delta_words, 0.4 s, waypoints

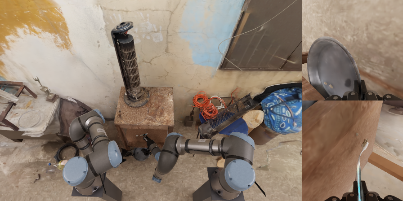R -100 1556 672, -45 40 80, -57 -82 9, 8. L -210 1644 526, 63 77 12, -76 64 -13, 7. Camera 1149, -2 83 56, 100 3 0

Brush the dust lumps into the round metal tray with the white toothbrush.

R right 2 down 5 tipaway 0 close 8 L close 7
